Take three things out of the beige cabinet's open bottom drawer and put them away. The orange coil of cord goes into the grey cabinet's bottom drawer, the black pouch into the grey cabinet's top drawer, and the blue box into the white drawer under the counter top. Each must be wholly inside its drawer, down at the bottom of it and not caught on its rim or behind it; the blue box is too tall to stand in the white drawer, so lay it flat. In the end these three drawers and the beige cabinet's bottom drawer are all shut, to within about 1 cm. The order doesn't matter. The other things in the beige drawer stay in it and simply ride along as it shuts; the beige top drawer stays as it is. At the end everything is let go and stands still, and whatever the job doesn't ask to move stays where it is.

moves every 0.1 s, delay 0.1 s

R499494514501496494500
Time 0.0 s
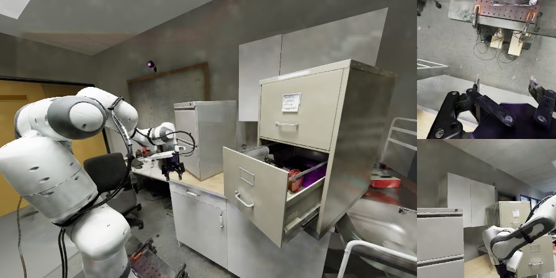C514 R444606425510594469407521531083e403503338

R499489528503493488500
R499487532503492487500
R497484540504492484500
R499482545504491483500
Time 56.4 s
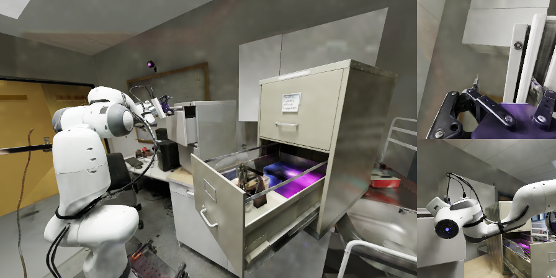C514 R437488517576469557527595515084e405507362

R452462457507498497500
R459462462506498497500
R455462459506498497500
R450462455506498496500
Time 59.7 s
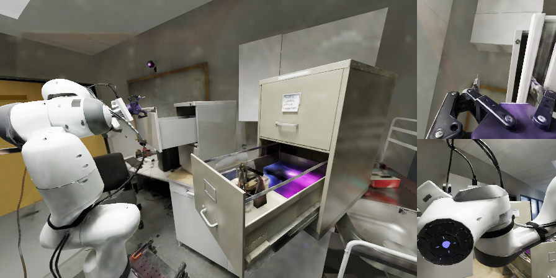C514 R399488488576470557525595516084e400503342

R488505481499499505500
R477508472499500504500
R480507473499501503500
R491504466499507506500
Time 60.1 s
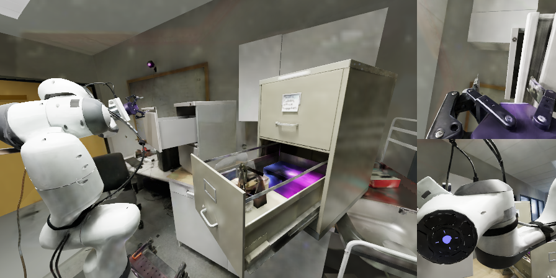C514 R393489486576474559521596516084e399503340

R504502461499513509500
R513498457498518513500
R516494456498520516500
R519494459498521517500
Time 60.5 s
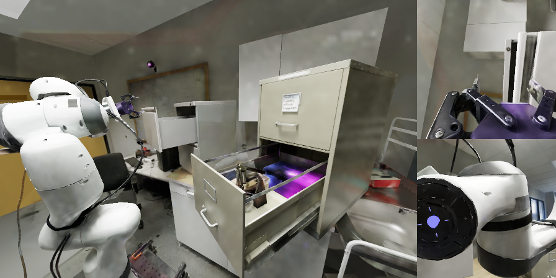C514 R394489476584481551514598514084e398503340

R521496462498522518500
R526501467498522518500
R531505470497522519500
R536509473498521519500
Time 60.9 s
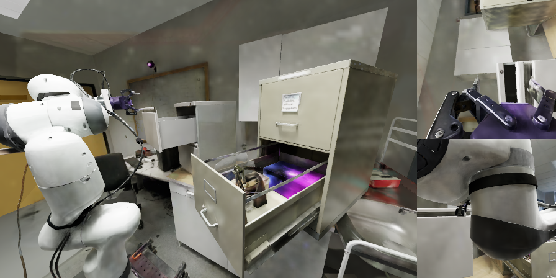C514 R402486464595499530497599511083e397503343

R541510475498521518500
R535509481498516514500
R537510484498515513500
R538512483499515513500
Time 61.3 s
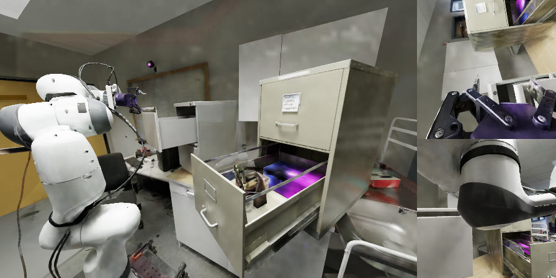C514 R413489459598514514484598512083e398504346

R539512482499515513500
R542513482499515513500
R543513482500515513500
R543514482500515513500
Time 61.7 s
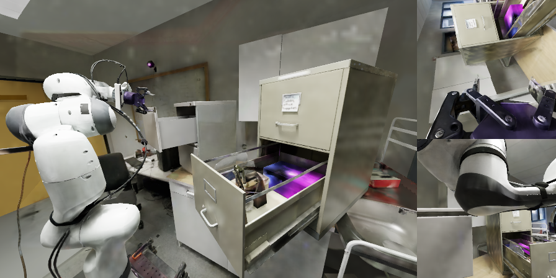C514 R424491456597525503475596513083e399504348

R544514481500515513500
R543515481500515513500
R542515481500515513500
R542516481500515513500
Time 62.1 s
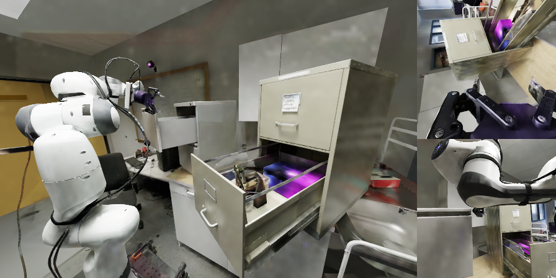C514 R440495452592538489464592518083e401504350

R542516480500515513500
R541517480500515513500
R540517480501514513500
R540518480501514514500
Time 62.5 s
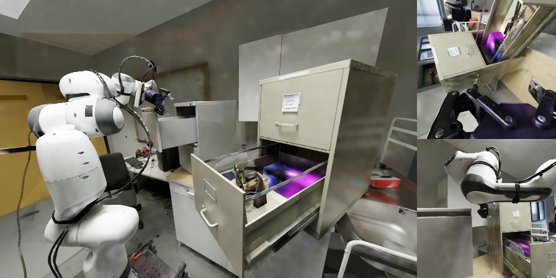C514 R453500447584549478456586524083e404504353

R539517480501513514500
R540518480501513513500
R540518481502512513500
R540519482502512513500
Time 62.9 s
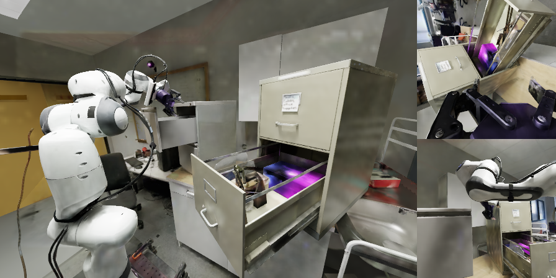C514 R466505442574560469449580531083e407505355

R540519482503511513500
R540520483503511513500
R540520483503510513500
R527514488502507510500
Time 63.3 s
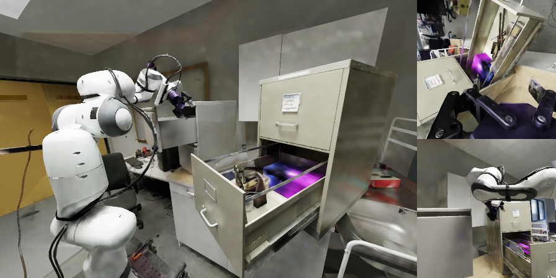C514 R477510438564568464444573539083e410505356

R527515488503507509500
R528517487504508510500
R534520484504509512500
R527515486503507509500
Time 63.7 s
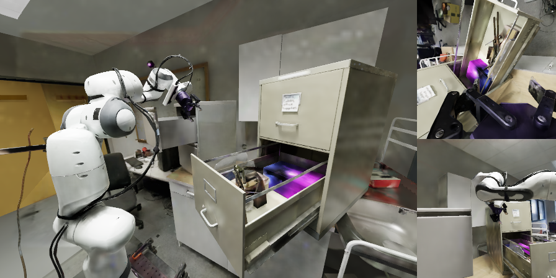C514 R486515434555575462440567545083e413506358

R529516486504507509500
R529518486504507510500
R533521483505508511500
R527516486504507509500
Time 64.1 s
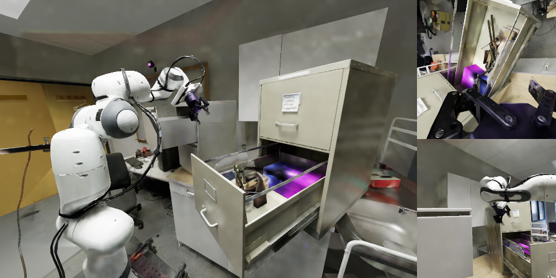C514 R497521430544581462438558553083e417507359

R529517485504507509500
R530519485504508510500
R534521484505508511500
R527517487504507509500
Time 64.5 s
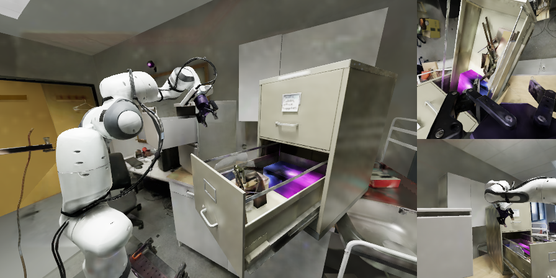C514 R505525426536586463437551558083e421508360

R529517486504507509500
R529518486505508510500
R534520485506508511500
R528516487504507509500
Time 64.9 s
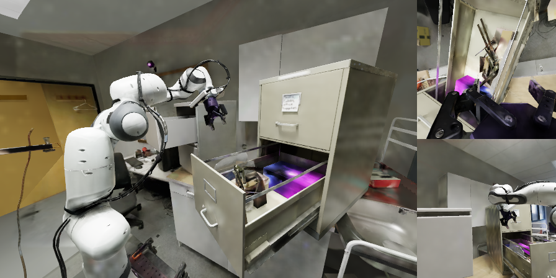C514 R514531422525590465437543565083e427510362

R530517486504507509500
R530519487505507510500
R533521484506508511500
R525516486504507509500
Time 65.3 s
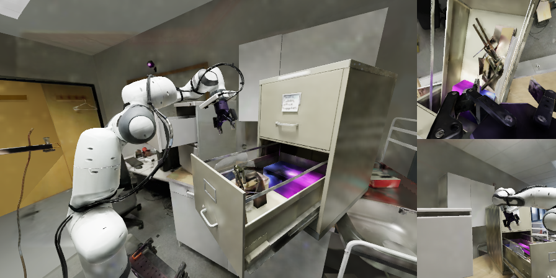C514 R526537418515594469438533571083e435513365

R525518483504507509500
R523520483505507508500
R525523480507507509500
R526527476509507508492
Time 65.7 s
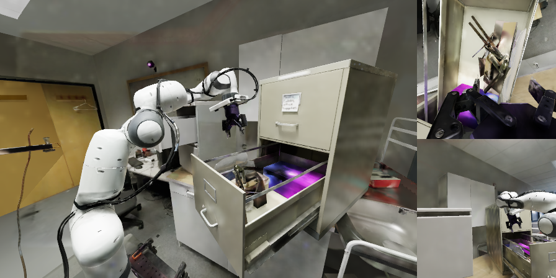C514 R533543415507596473440526576083e441517367

R528530475510506506492
R525532475511505505494
R519536474512504503490
R514538473513504502490
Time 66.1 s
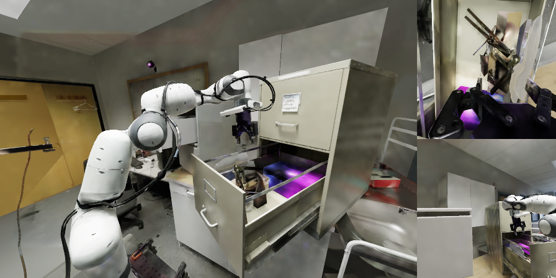C514 R544551409503598482443516581074e445518363

R508539471513504501492
R496528476510503502500
R492529475511502501489
R492531476513502500489
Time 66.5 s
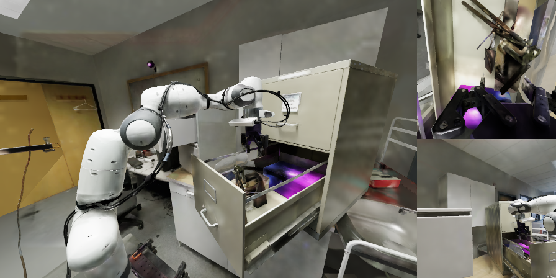C514 R553561403504600492446509583064e444515358

R493536473514502499492
R490531475512502500500
R488529476510501500490
R487525481510501500490
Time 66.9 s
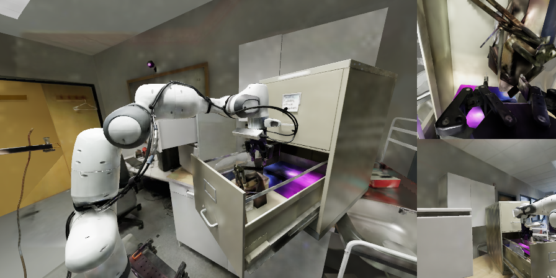C514 R556570397507600503446501584054e440511352

R488523484509501500490
R488520485508501501500
R488517486507501501500
R488515488506501501500
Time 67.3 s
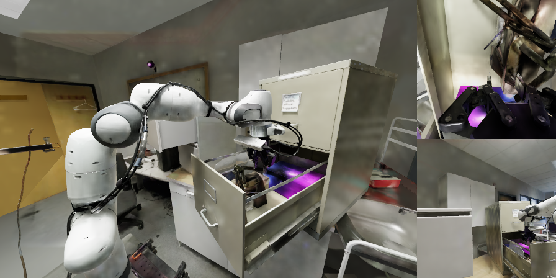C514 R558576393510599510446497584044e437509349

R488513490506501501500
R488512491506501501500
R488511491505502501500
R488511490505502502500
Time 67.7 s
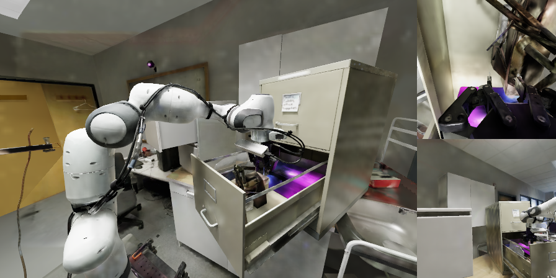C514 R558579391511598514446494584044e436509348

R487509491504501502500
R487507493504501502500
R487505494503501502500
R486503495503501502500
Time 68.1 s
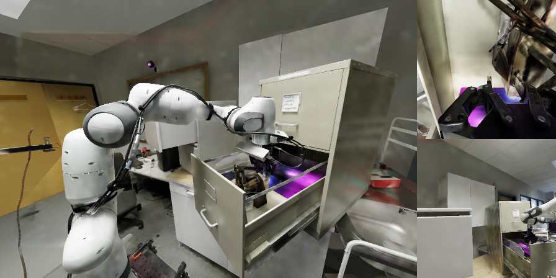C514 R559580390511598515446493584044e436509347

R486503495503501502500
R486503495503501502500
R488503495
R491502497
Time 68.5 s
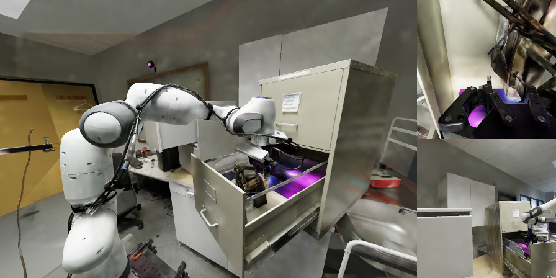C514 R557580390510598517447491584044e435508346

R495501499
hold
hold
R502501502
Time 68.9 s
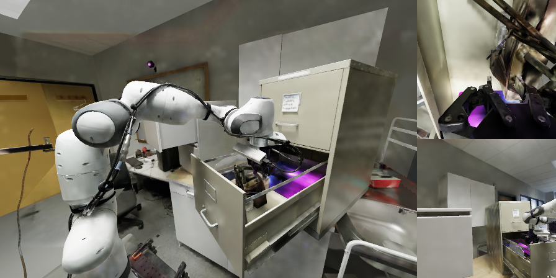C514 R555581389510598518447490584044e433507345

R502501502
R502500502
R502500502
R502500501
R502500501
R502500500
R502500500
R503500500
R503500500
R502500500
R502500500
R502500500
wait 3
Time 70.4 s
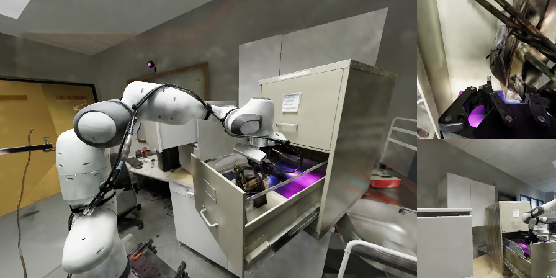C514 R555581389510598518447490584044e433507345

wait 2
R496514498
R492529498
R492529498
R491537498
